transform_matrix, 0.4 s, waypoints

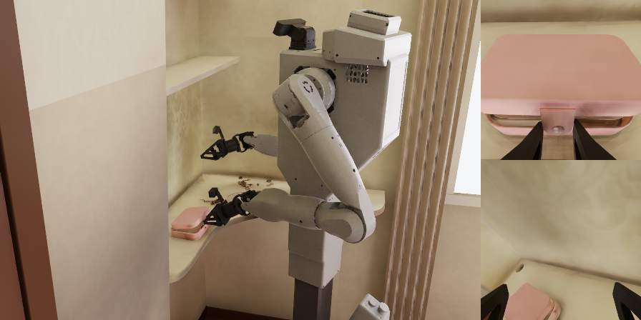R 538 29 228, 44 88 -15, 71 -45 -54, 90. L 349 248 56, 81 26 -52, 31 -95 1, 25. Camera -704 1462 891, 56 -76 -34, -81 -59 0
right matrix: 0.545 0.712 0.443 0.538 -0.130 -0.450 0.884 0.029 0.828 -0.539 -0.152 0.228; gripper: 0.090
left matrix: 0.492 0.314 0.812 0.349 0.172 -0.949 0.263 0.248 0.853 0.010 -0.521 0.056; gripper: 0.025

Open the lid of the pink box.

right matrix: 0.551 0.701 0.453 0.536 -0.148 -0.452 0.880 0.031 0.821 -0.552 -0.145 0.230; gripper: 0.089
left matrix: 0.442 0.304 0.844 0.350 0.152 -0.952 0.264 0.249 0.884 0.011 -0.467 0.059; gripper: 0.000
